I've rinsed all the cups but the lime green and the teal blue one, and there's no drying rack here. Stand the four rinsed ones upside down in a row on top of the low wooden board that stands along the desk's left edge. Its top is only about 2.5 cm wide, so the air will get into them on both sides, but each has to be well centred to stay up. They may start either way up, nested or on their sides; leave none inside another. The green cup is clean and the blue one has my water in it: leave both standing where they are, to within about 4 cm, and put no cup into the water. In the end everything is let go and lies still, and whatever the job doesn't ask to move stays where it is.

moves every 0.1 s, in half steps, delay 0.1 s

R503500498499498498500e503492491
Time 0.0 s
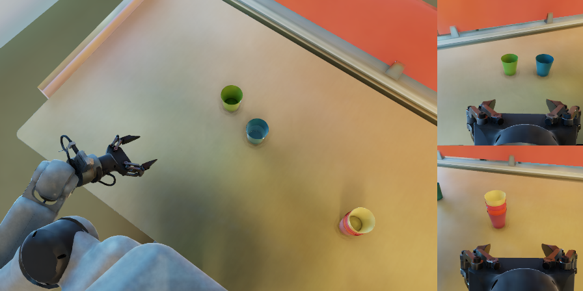C570 R602783230523558578596499473090e502756153 L446774349563558552563502422089e360734233

R514498488494496492500e514470464
R525496480489492488500e530440431
R530494480485486486500e549406405
R531496488483482485500e569378396
R527502503484480487500e585354402
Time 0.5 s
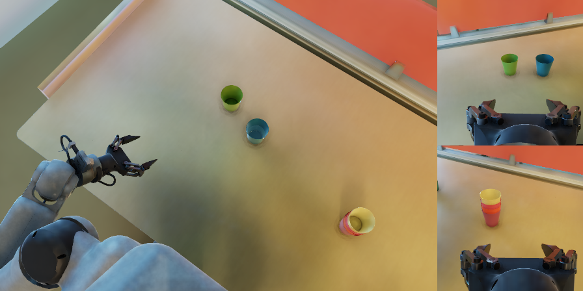C570 R609780228524559577597487479090e509743140 L446774349563558552563502422089e360734233

R519510521487478492500e601342421
R508524533489482498500e612342447
R500538542491486504500e615352474
R488550542494490509500e613374498
R485554537495494511500e600400514
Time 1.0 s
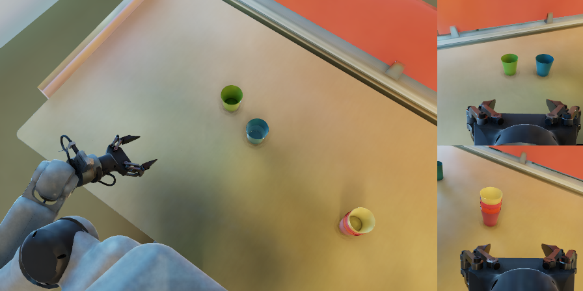C570 R615782237518561577598481491090e532708125 L446774349563558552563502422089e360734233

R481552525494496509500e579430519
R486538515495498506500e550460516
R491520504496498505500e523484508
R496508501
R499502498
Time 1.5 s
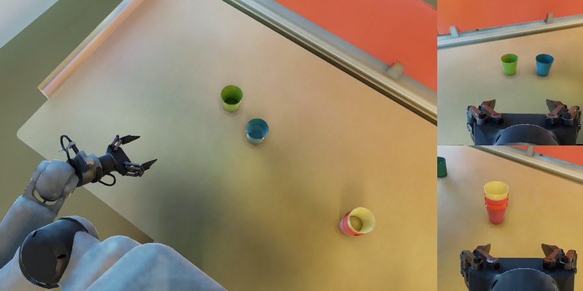C570 R612789242514564575599487493090e546694128 L446774349563558552563502422089e360734233

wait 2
R502500499e500498500
R507496500499500498500e504490502
R516488501497500495500e511482505
R522482504494500492500e516472506
R526476509493498490500e524466510
R526474516493498490500e530460516
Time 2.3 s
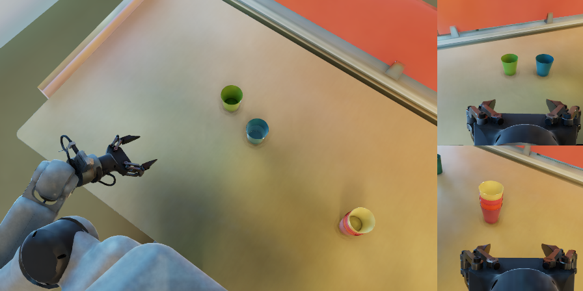C570 R617787241517566574598482493090e549690129 L446774349563558552563502422089e360734233

R527472525492498488500e535456519
R519472535490494490500e541456525
R514472549492492488500e546456531
R509474562495492489500e551460538
R495482574494492492500e554466543
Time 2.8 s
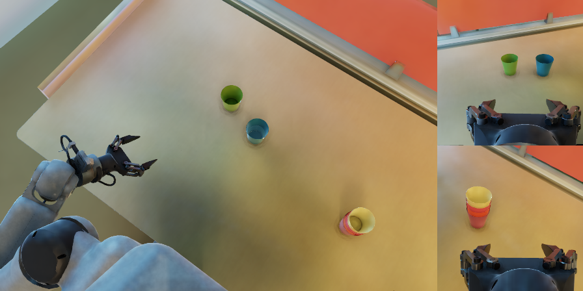C570 R625778250522568570596471497090e558680135 L446774349563558552563502422089e360734233

R485488583495490493500e557474548
R470494594499488496500e558484552
R458502597502490499500e558496552
R445510599501492502500e556508553
R435514599505492504500e552518551
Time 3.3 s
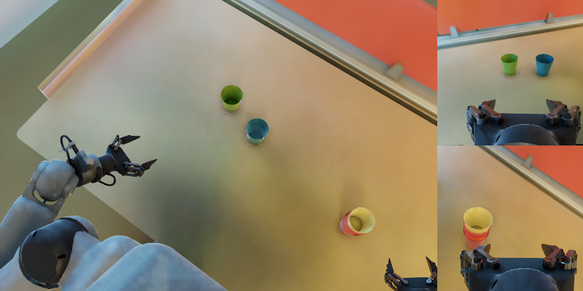C570 R622774272522567571594466503090e572676147 L446774349563558552563502422089e360734233

R426516597507494507500e547530547
R424520587507498510500e540540543
R423522578509500513500e532550536
R428524564509502516500e525556529
R436520552509506516500e516558520
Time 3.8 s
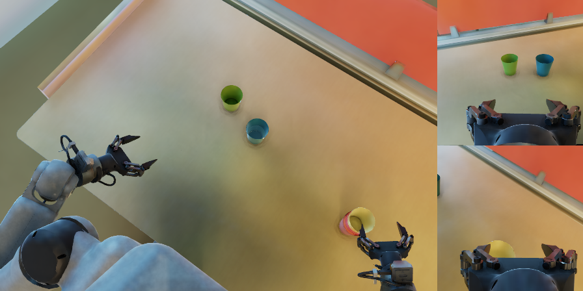C570 R606778294518563576596472501090e582684157 L446774349563558552563502422089e360734233

R446514542510510515500e509558513
R457512530507514514500e501560504
R469516514506516515500e491564494
R476526497504520517500e483564485
R483532483501522516500e476556480
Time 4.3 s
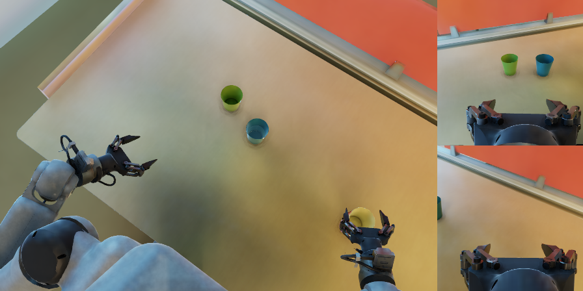C570 R598780302520559578598483487090e583697159 L446774349563558552563502422089e360734233

R492526478502520513500e475544478
R502518474501518512500e474536477
R507520468500518510500e474528477
R512516468500518507500e475522478
R510514469499514506500e478518479
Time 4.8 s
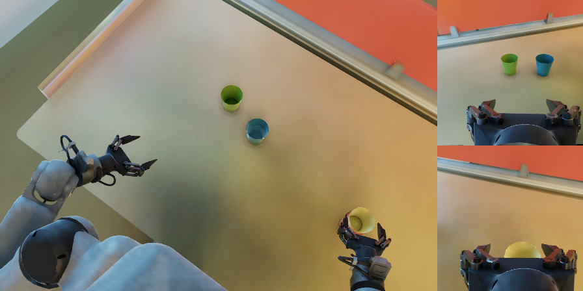C570 R598785296528561574595493470090e577707154 L446774349563558552563502422089e360734233

R509510474498512504500e481514484
R507508478498510504500e486510487
R502504489e492504491
R499502496e496502498
hold
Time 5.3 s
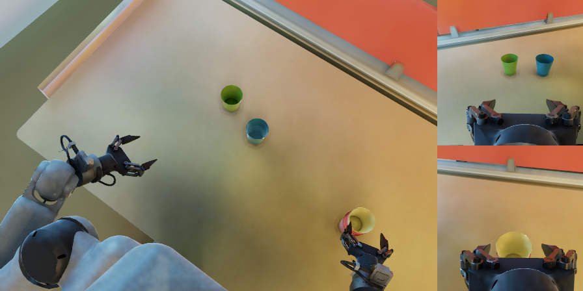C570 R600787291532562571592495462090e574710151 L446774349563558552563502422089e360734233

hold
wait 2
R504520512
R506538523
R512534521
R510524522
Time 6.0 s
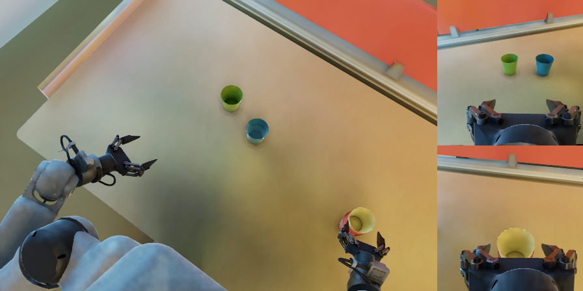C570 R600792293532563571593495463090e574713153 L446774349563558552563502422089e360734233

R508522519
R507518514e503518515
R505512511e506506513
R507510510
R508508509
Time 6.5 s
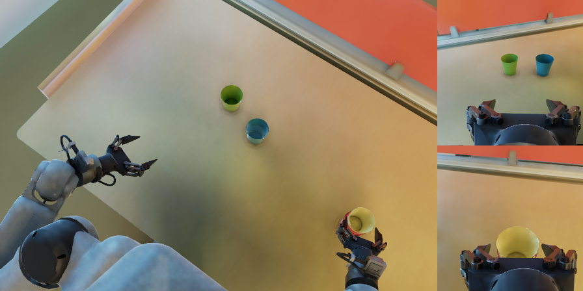C570 R601797296532563571593495463090e574720156 L446774349563558552563502422089e360734233

R506510505
R505510507
R505510507
R505508507e508498509
R503506505e510492508
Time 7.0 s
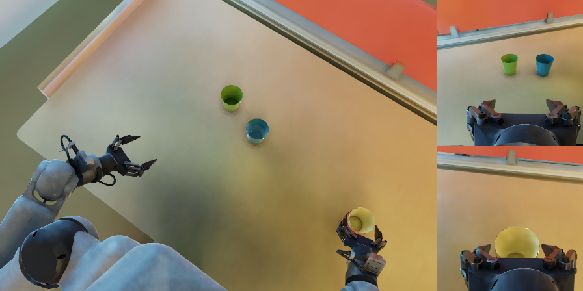C570 R602800298532562571593496462090e574722157 L446774349563558552563502422089e360734233

R507500500499500498468
R507498500499500498468
R504498499500500500478
R504498499500502500485
R504500499502502499485
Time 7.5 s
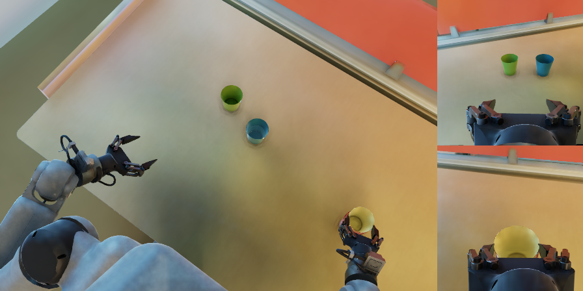C570 R602800298532563571593495463075e575722158 L446774349563558552563502422089e360734233

R503500501502500499485
hold
hold
hold
R500478500 L514500513489496488500
R500456500 L527498525479492476500
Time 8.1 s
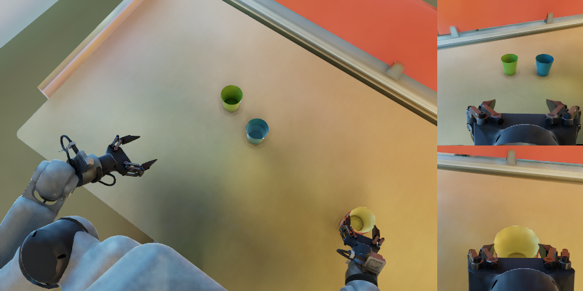C570 R602800298532562571592495462075e575721158 L446774349564557551563500422089e360735234

R501440502 L534498535476490473500
R501440502 L534498535476490473500e496526554
R500440500 L533498533476490473500e478504559
R498438501e523438501 L530504530475490474500
R500440500e522430504 L530504530475490474500
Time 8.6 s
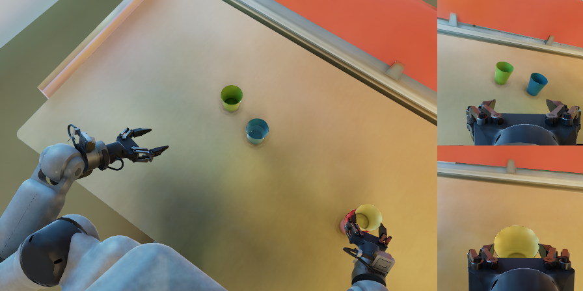C570 R602787298532562571592496462075e578712157 L455773357573551546565467432089e360742246

R501438502 L532504532475490474500e488504552
R502460503 L532504532475490474495e493506549
R501486502 L532504532476490473495
L532502532476490473494
L532502532475490474500e510518539
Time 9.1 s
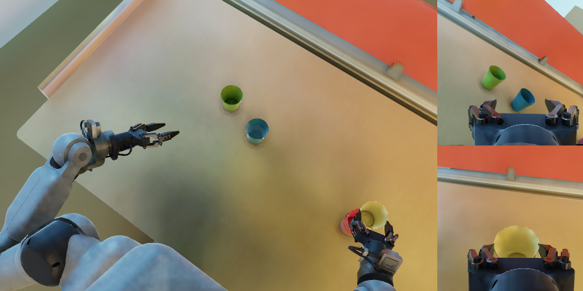C570 R603778298533562571592495462075e581701157 L464773365581541542558436449085e361746257

R498496501 L533502533475490474500e504512541
R498496501 L532502532475490474500
L532502532476490473500
L533502533476490473500e511512536
L534502532473490472500e500502542
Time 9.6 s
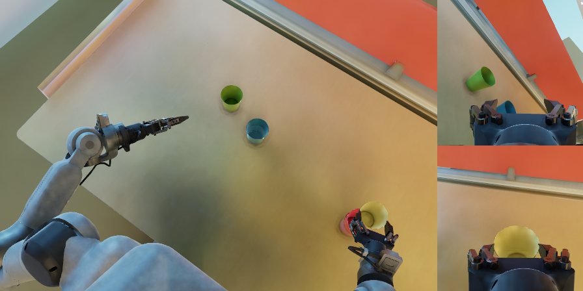C570 R603778298533562571592495462075e581700158 L472772373586529542542414472083e366753265

L532506529475492474500
Re505490504 L533504530475492474500
Re506490505 L533502533475490474500e513510533
L520500518487494485500e485486535
L516506513489496488500
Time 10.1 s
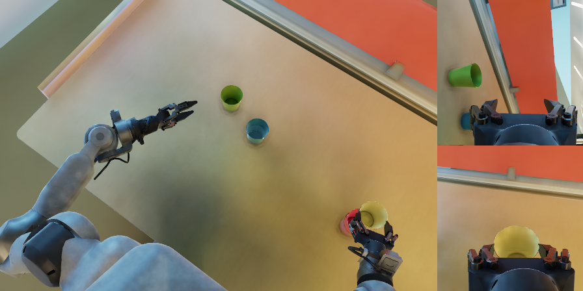C570 R602778298532562571592495462075e582699158 L480772381588517544521402495083e369756273

L520504518483494483500
L523504518483494483500e498496528
L512500511492496491500e478478535
L509504506494498495500
L512502506492498491500
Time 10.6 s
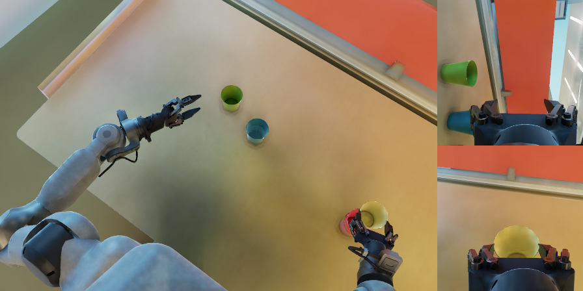C570 R602777298532562571592495462075e582699158 L484772385588512547510401506083e368754279

L511502509492498491500e498494518
L508500509493498493500e492488523
L509502506494498495500
L509500506495498493500
L510500508495498493500
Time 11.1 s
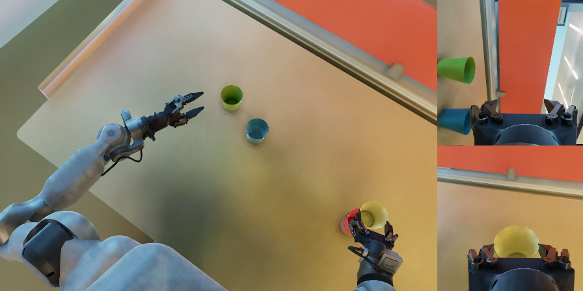C570 R602777298532562571592495462075e582699158 L486772386587509548503401513083e368754282

L507500507495498496500e496494515
L504500502e490490514
hold
hold
hold
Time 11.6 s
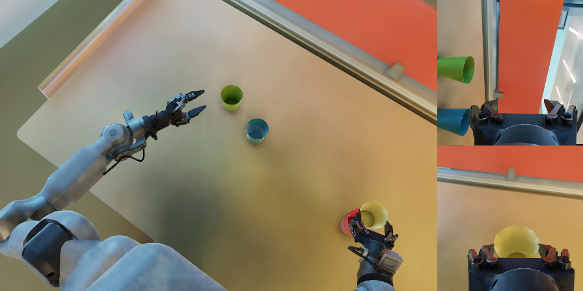C570 R602777298532562571592495462075e582701158 L487772387587508549500401515083e368753283

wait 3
R491500511503498505490e496524501
R462498543513494515490e489566505
R423488590525490529490e486612522
R380468629533482538490e484640550
R353440650538472537490e486640575
R355428639535470529490e489616586
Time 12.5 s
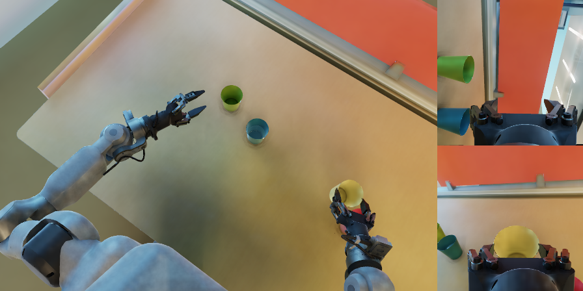C570 R582774317511554584595520475075e579719163 L487772387587508549500401515083e368753283

R401442595524480520490e493576568
R456470542511492509490e497534534
R492492513
hold
hold
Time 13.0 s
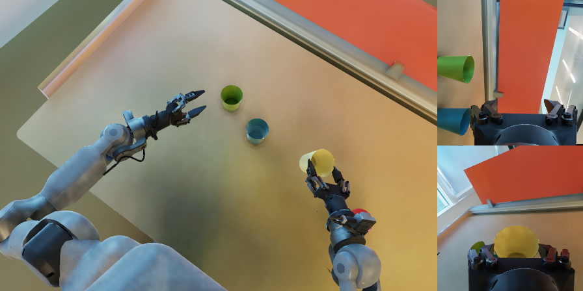C570 R565765333495542591593534489075e578734175 L487772387587508549500401515083e368753283

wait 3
R491504508502500506490e498508508
R467510533505500525490e494526526
R433518566511500548490e486550554
R405520598517502566490e478570581
R379522620516502576490e469578606
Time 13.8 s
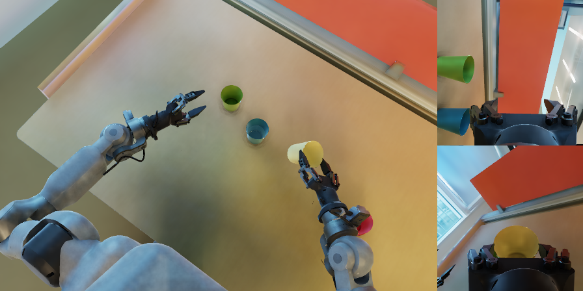C570 R556767343487533593582556491075e576740182 L487772387587508549500401515083e368753283

R360520636516500579490e462576628
R349516641514502576490e456566644
R345520634507502566490e452550648
R346518621502500555490e451534643
R364516602498500540490e454518627
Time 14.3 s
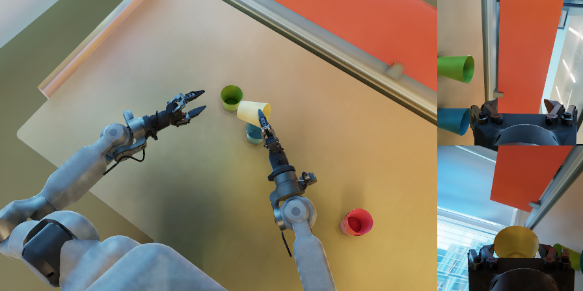C570 R521771376477510597530595497075e567755212 L487772387587508549500401515083e368753283

R391512575498500526490e461506598
R430506543499500516490e476502560
R471502518e490500524
R493500505
hold
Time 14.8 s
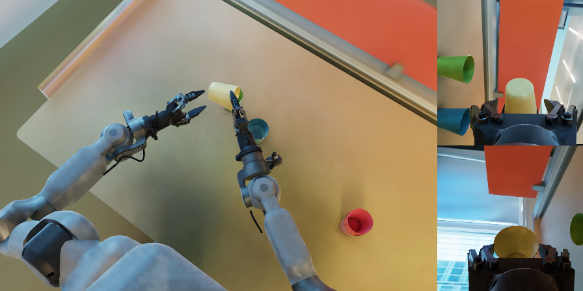C570 R502773389476507597512599496075e560757231 L487772387587508549500401515083e369754284

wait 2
L522502511499498496500
L545504523497498492500
L548504523498498494500
L538504523
L527504518e519506524
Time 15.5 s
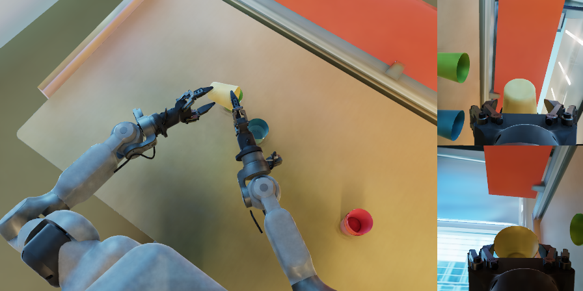C570 R502773389476507597512599496075e560757231 L495772391587505550496401516083e374758287

L520502515e510502522
L510500508500500500463
L504500502500500500463
L501500502500500500475
L501500502500500500485
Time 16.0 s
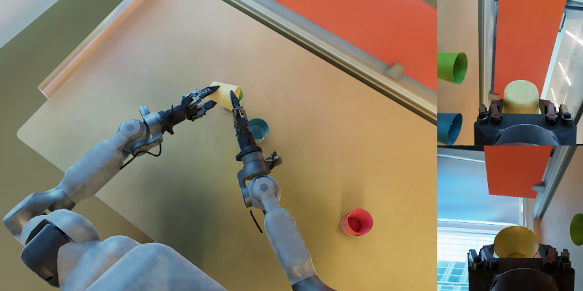C570 R502773389476507597512599496075e560757231 L498773393587505550496401516061e377758290

L501500502500500500485
L501500502500500500485
R500500500500500500515
R500500500500500500515
R497500499500500500512
hold
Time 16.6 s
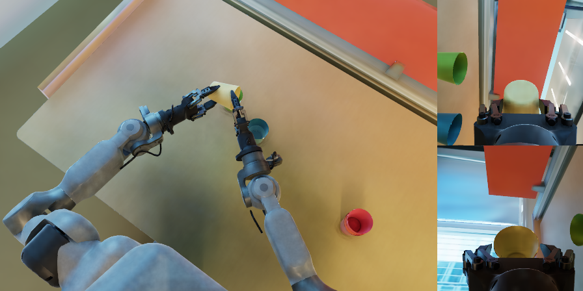C570 R502773389476507597512599496087e560757230 L498773393587505550496401516061e377758290

hold
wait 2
R521498481499500498500 L475504513499500503490
R543496463498500497500 L448506524
R559502452494502487500 L434510538503496515490
R558508447489502481500 L438514540504494524490
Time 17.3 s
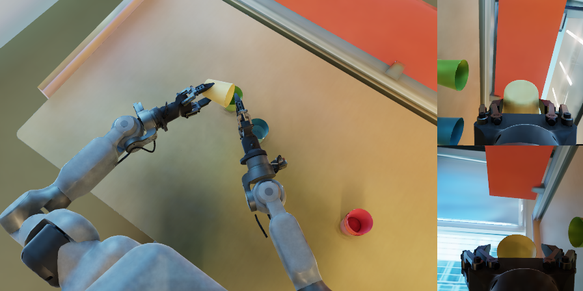C570 R507772385476509597514599495089e564756226 L492774396586507550499401516061e374756291

R555504445490500478500 L441506541505494525490
R554502448490502478500 L444508541505496525490
R556504447490502478500 L444508541507496524490
R550504446491500480500 L442510543507494524490
R553506446490502478500 L442512543505494525490
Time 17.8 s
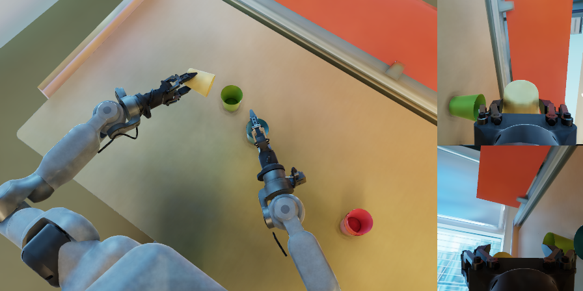C570 R520775371480522595532594485089e575748214 L478776407581524554520403512061e366748296

R553506446490502478500 L443510544505496525490
R552504445491500480500 L441508545505494525490
R552506445490502478500 L443508544505494525490
R553508446490502478500 L445508543505496525490
R550504446491500480500 L441510545505496525490
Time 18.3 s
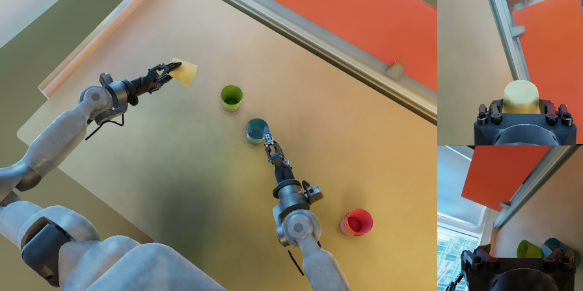C570 R532777358487535593548584476089e583738203 L463779418571539559542410509061e361740301

R555506445490502478500 L443506547505494525490
R553506446490502478500 L444506546505494525490
R550506446490500478500 L446504545507496524490
R552508445490502478500 L445508543505496525490
R552506445488502479500 L445510543505494525490
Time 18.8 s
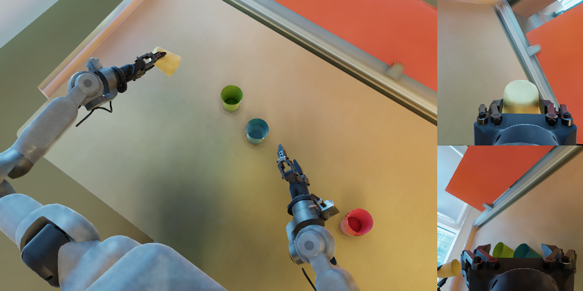C570 R545780344495545589562571468089e587728193 L449781430557551564561421507061e359732307

R549506444488502479500 L446508545505494525490
R553504446490502478500 L445510543505496525490
R550508446490500478500 L443506544505496525490
R552506445490502478500 L443510544505496525490
R552506445488502479500 L445508543505496525490
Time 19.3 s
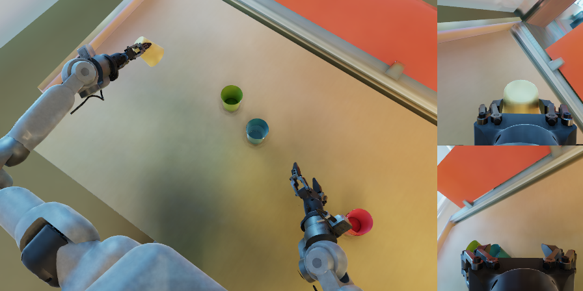C570 R558782331506553585574555461089e589718183 L435783441542559569577437507061e359727313

R549506444488502479500 L445510543505494525490
R552506445490502478500 L445508543505494525490
R549508444489500481500 L445508543504496524490
R551508443489502481500 L443508544505496525490
R553506444488502479500 L441508545505494525490
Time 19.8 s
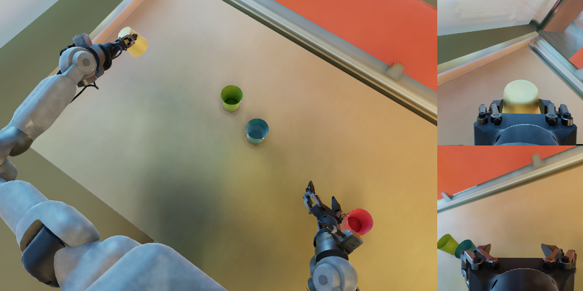C570 R571784317517559579582536456089e589709174 L421786452524563574590456508061e362726319

R548508443488502479500 L445510543504494524490
R551508443490502478500 L445510543504494524490
R548512443488502479500 L444510541503494525490
R549514441486502480500 L444510541504494524490
R546512444487502482500 L446510542504496524490
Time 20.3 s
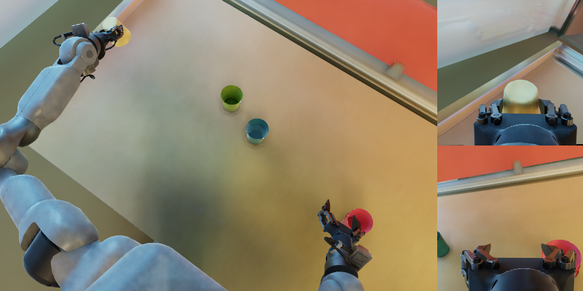C570 R584786304530562573586516452089e587701167 L406787463506563577597478511061e368726324

R530508462492502488500 L468510524503498515490
R524510469493502490500 L472508522502496510490
R527512469494500487500 L468510524503496515490
R529514468492500488500 L468510524503496515490
R520510476494502492500 L479506515501498509490
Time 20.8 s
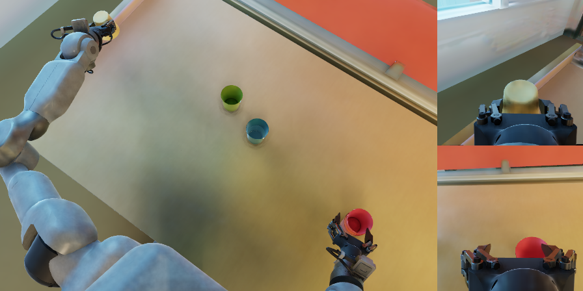C570 R592787295537562569587502451089e586697164 L397789471494560579599492513061e373728328

R519512485497502495500 L484508511502500506490
R515516490498500497500 L485510510502500506490
R516516491 L488514508499498506490
R513514494496500498500 L490510507
R511512495 L490508507501500504490
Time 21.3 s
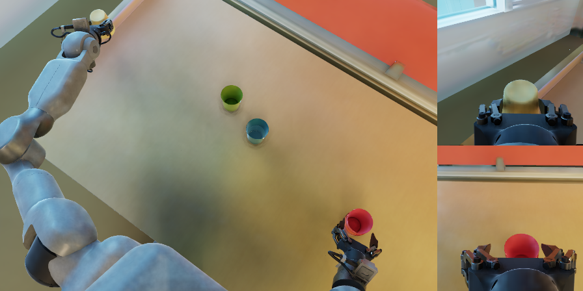C570 R596790292540562567587498450089e586696163 L393792474490559580599498514061e376729330

R509510496498502497500 L489508505
R508508497 L495508506
R505510497 L492506506502498503490
R508510497 L492506506
R505508497 L498506501e501492504
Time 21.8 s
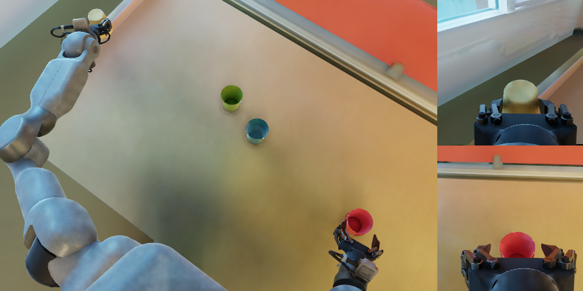C570 R598792291542563566586496449089e586697164 L391793475488558580599500515061e378729331

R502504499 Le498490504
L496498501
L498496501
hold
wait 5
R506520508499498498500 L489508522
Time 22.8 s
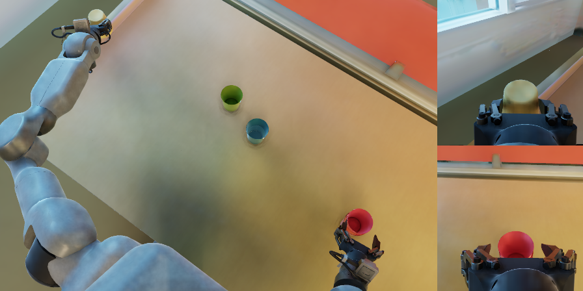C570 R598792291542563566586496449089e586698164 L391794475487558580599501515061e379728332

R511536516 L480514538
R508532512 L478514528498496501490
R505526514 L480518521
R507526514 L489520520
R506524513 L489522515
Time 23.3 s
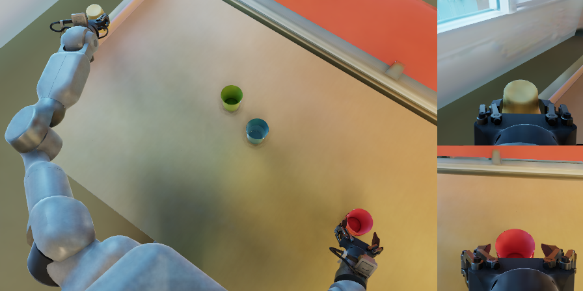C570 R601799294542563566587494450089e587702167 L388796482487558580599501515061e386728338

R505520511 L488520508
R504516509 L492520503
R503514508 L498520501
R501508504 L500512500
R501506504 L500510500
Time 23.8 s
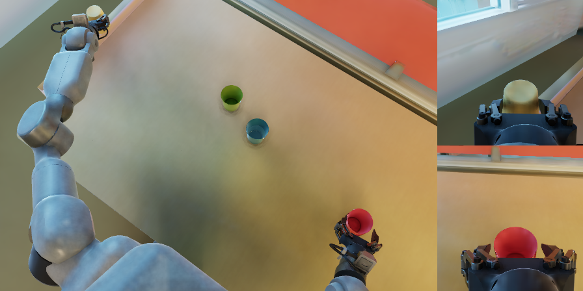C570 R602803297542563566587495450089e588706170 L386800484486558580599501516061e392728341

R503508505 L500510500
R503510505 L503512498
R502508503 L503510498
R501506504 L502510499
R501504502502500499470 L502508499498500501520
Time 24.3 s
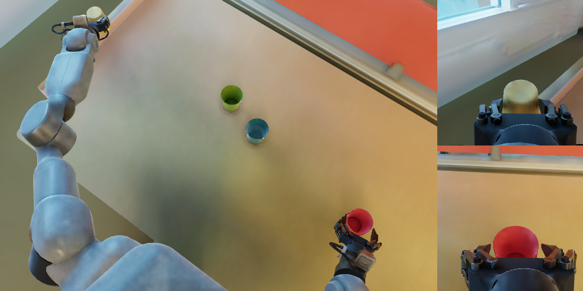C570 R603805298542563566587495450089e588707171 L386802484486558580599501516061e394728341

R501500502502500499470 L502508499498500501520
R499502498500500500479 L503506498498500501515
R500502500500500500484 L503504498
R500502500500502500484 L503504498
R499502498498502501484 L501506497
